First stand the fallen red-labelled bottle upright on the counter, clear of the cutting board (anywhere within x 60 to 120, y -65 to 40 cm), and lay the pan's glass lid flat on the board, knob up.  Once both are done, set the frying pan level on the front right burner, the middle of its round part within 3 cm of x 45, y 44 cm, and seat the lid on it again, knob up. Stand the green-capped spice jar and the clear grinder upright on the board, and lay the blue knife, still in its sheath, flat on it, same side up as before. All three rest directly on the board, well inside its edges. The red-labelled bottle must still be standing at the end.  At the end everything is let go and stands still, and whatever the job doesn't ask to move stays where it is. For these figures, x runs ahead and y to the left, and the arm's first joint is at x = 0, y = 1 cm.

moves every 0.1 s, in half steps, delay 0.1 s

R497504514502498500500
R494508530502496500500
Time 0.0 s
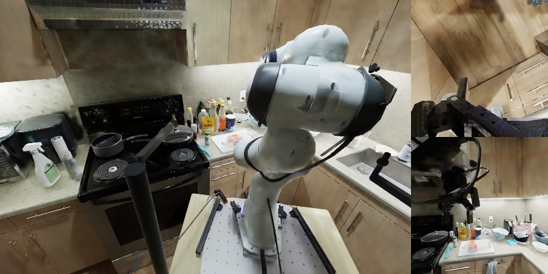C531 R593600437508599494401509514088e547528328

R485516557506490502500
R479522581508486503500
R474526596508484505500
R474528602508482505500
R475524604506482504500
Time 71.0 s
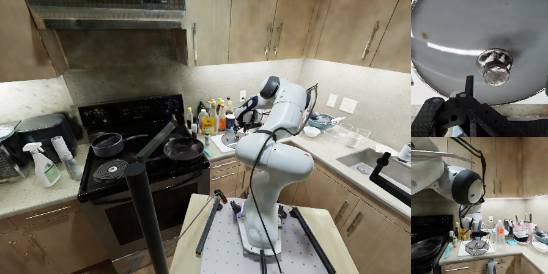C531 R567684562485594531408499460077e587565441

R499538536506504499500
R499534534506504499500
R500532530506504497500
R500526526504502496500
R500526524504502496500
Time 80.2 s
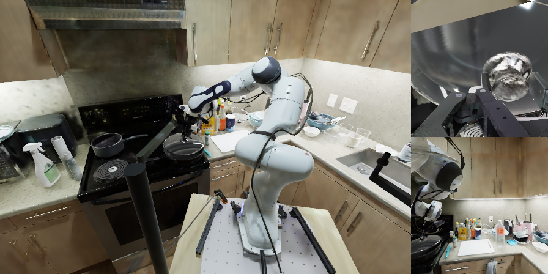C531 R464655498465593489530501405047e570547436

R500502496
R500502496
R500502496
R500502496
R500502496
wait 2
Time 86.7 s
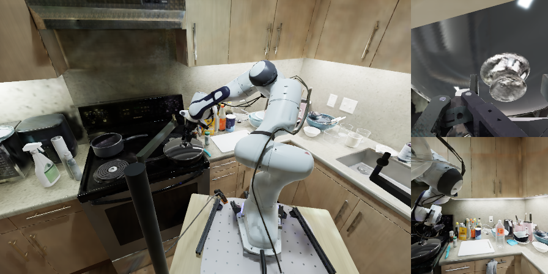C531 R464663497464593490529501404069e570549437

R559422533501520506500
R571442540501532510500
R575468544503542514500
R566490546504548518500
R557500545504550520500
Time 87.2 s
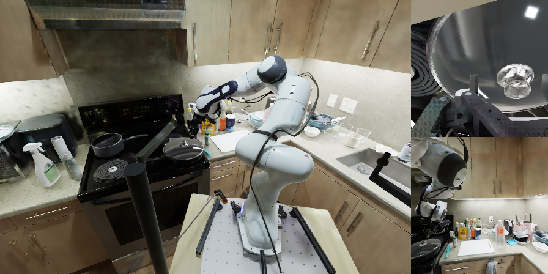C531 R477655507459591499511504401069e577545432

R554504549504552520500
R556504553504552520500
R558504557504552518500
R559502559504552518500
R559502561506552519500
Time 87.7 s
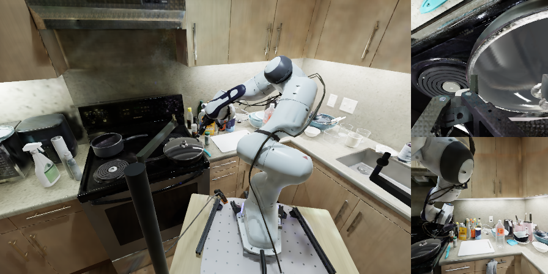C531 R489657517451586516479506402069e583545430

R561502561506554519500
R561502559507554517500
R561502559505554516500
R561502559505552516500
R556502557505550516500
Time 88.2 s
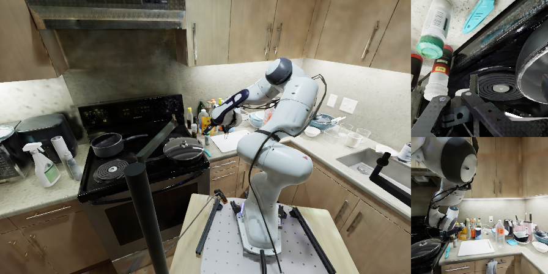C531 R502659528450579535449506414069e585546430

R539502543503538512500
R531502537503532510500
R525502532501530508500
R524502530501528508500
R520502526501524508500
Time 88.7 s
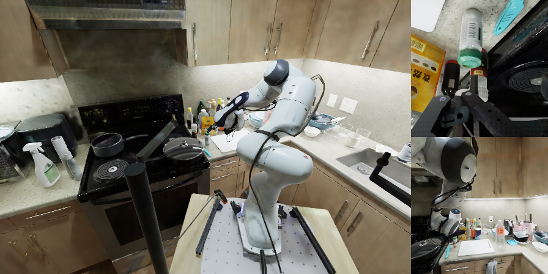C531 R510660535454575547432503427069e584547431

R516500523501520506500
R514500521501518506500
R512502519501516506500
R509504517500514504500
R507504517500512504500
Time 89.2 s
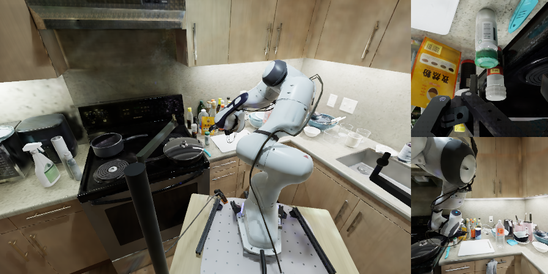C531 R514660537456574552425502433069e583548432

R506506519500514504500
R505504516500512504500
R501502514500510504500
R497502512500506502500
R497500512
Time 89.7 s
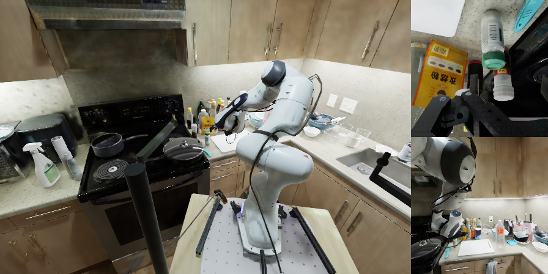C531 R515661538457573553423501436069e583548433

R497502512
R497502512
R497502510
R495500508
R498500504
